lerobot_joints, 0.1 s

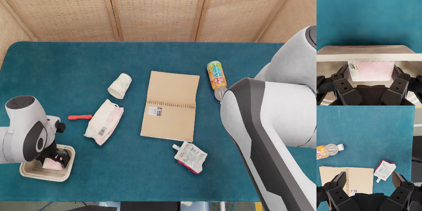R joints -6 -30 7 -148 4 119 44, 380 -235 293, 0 0 -100, -100 0 0, 85. L joints 9 8 15 -162 17 147 -32, 229 386 19, -40 3 -91, -7 -100 0, 76. Camera 169 -10 868, 36 2 -93, 8 -100 1
{"right_j1.pos": -6.0, "right_j2.pos": -29.6, "right_j3.pos": 7.4, "right_j4.pos": -148.3, "right_j5.pos": 4.1, "right_j6.pos": 118.6, "right_j7.pos": 44.0, "right_grip.pos": 100, "left_j1.pos": 9.0, "left_j2.pos": 7.8, "left_j3.pos": 15.2, "left_j4.pos": -161.5, "left_j5.pos": 16.7, "left_j6.pos": 147.0, "left_j7.pos": -32.4, "left_grip.pos": 89}

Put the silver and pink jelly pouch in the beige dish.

{"right_j1.pos": -6.0, "right_j2.pos": -29.6, "right_j3.pos": 7.4, "right_j4.pos": -148.3, "right_j5.pos": 4.1, "right_j6.pos": 118.6, "right_j7.pos": 44.0, "right_grip.pos": 100, "left_j1.pos": 8.9, "left_j2.pos": 1.6, "left_j3.pos": 15.3, "left_j4.pos": -162.6, "left_j5.pos": 16.9, "left_j6.pos": 142.0, "left_j7.pos": -32.2, "left_grip.pos": 89}
